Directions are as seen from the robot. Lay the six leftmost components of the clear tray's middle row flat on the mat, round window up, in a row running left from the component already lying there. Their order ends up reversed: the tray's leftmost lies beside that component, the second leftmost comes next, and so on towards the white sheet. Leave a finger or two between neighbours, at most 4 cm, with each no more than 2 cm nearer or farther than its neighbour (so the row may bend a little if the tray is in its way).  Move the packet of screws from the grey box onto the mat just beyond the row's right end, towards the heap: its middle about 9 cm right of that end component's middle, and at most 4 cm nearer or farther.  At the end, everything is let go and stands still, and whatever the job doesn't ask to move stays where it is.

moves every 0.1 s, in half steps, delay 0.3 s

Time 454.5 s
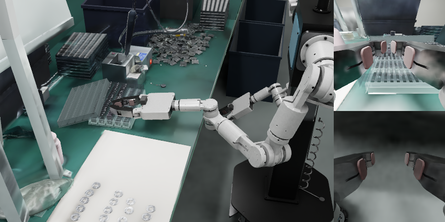C536 R576900771427567515520499598101e710772723 L440777636403516519520502598023e590771546 E500528

hold
hold
hold
hold
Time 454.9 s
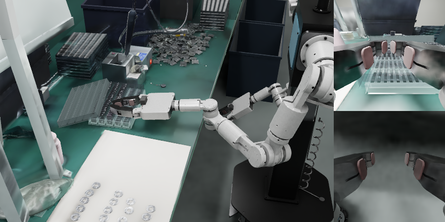C536 R576900771427567515520499598101e710772723 L440777636403516519520502598022e590770546 E500528

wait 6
L498500498500500500507
L496498501500500500507
L496498501
L496500501
hold
hold
hold
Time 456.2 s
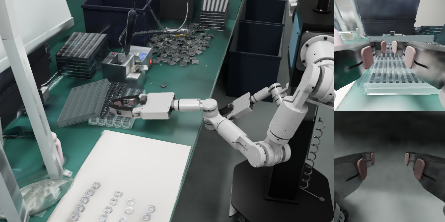C536 R576900771427567515520499598101e710772723 L439777637403516519520502598027e590770546 E500528

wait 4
L498500500500500500495
L498498500500500500495
hold
hold
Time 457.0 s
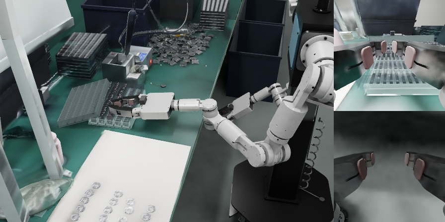C536 R576900771427567515520499598101e710772723 L439777637403516519519502598023e589770546 E500528

hold
hold
hold
hold
L500500500
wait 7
L500500500500500500508
L500502500500500500508
hold
hold
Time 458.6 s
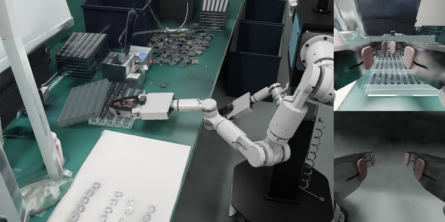C536 R576900771427567515520499598101e710772723 L439777637403516519520502598027e589770546 E500528

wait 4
L500496500
L500492500
L500496502
hold
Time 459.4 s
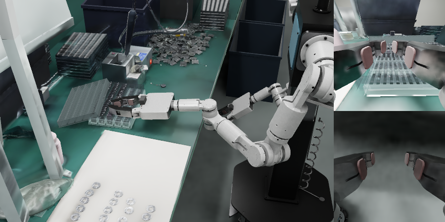C536 R576900771427567515520499598101e710772723 L439777637403516519520502598029e589770546 E500528

hold
hold
L500498498
L500494498
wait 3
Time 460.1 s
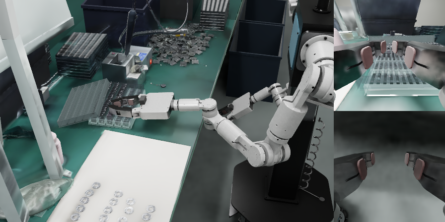C536 R576900771427567515520499598101e710772723 L439777637403516519520502598029e589770546 E500528

hold
L500500502
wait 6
L500498500
hold
hold
hold
hold
L500500500500500500491
L500498500500500500491
hold
hold
hold
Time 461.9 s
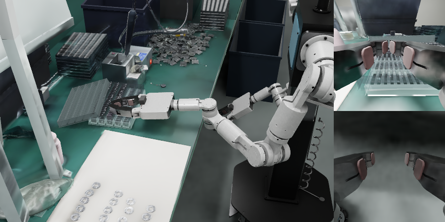C536 R576900771427567515520499598101e710772723 L439777637403517519520502598018e589770546 E500528

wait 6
L500494500
L500490500
L500486500
L502478500
L500482508498498488540
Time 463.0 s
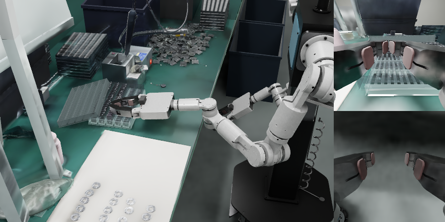C536 R576900771427567515520499598101e710772723 L439777636403517519519502598018e589770547 E500528

L496484521495498476540
L496482523498500482518
L498484523501500485527
L498490523501500485522
